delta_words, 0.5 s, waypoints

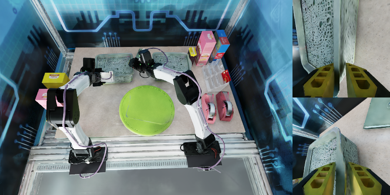R -72 839 711, -60 54 59, 71 69 9, 24. L -246 839 604, 19 79 59, 9 58 -81, 19. Camera 931, 2 87 48, 100 -2 0

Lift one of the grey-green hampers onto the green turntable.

R right 1 up 2 tipright 2 close 24 L up 5 away 1 tipnear 1 close 19
